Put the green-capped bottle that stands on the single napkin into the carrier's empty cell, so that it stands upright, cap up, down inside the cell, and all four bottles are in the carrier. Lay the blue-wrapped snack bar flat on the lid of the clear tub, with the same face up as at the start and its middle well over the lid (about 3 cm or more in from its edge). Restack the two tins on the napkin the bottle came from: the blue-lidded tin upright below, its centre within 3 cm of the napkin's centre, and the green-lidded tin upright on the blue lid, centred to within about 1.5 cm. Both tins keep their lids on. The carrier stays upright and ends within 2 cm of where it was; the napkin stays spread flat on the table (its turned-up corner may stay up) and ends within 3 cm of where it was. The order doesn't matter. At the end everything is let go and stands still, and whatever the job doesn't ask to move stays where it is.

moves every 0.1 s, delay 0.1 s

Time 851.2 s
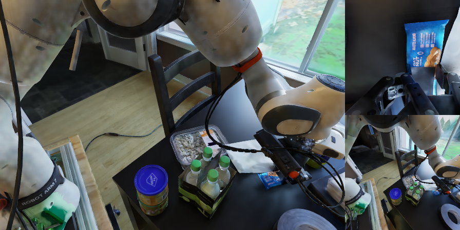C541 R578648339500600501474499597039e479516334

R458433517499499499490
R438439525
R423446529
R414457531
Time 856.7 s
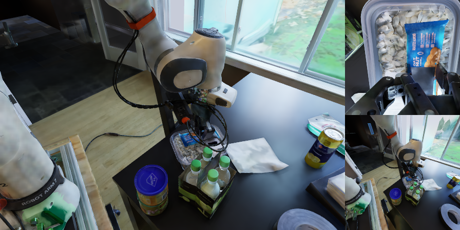C541 R517633368499600500471499596043e443485335

R500499500500500500540
R499499500500500500532
R499499500500500500523
R499499500500500500514
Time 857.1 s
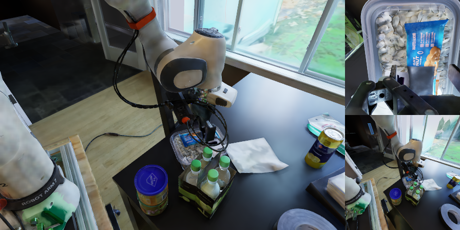C541 R517633368499600500471499596080e443485335

R499499500500500500505
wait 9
R497492499
R495486498499500501500
R494468496
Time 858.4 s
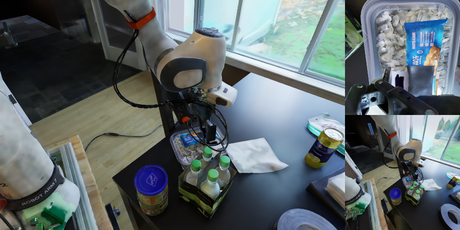C541 R517633368499600501471499596089e442484335

R492452492498501502500
R483437479498503501500
R475428466498504501500
R462438448499505500500
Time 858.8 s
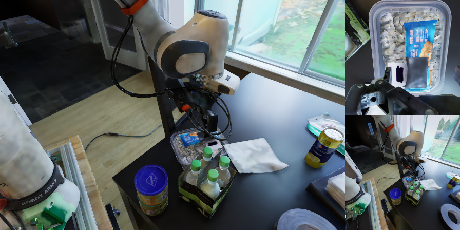C541 R517621367498600500471499596089e435480328

R452451434499505500500
R448471425500506499500
R448485421500506498500
R452498425500505497500
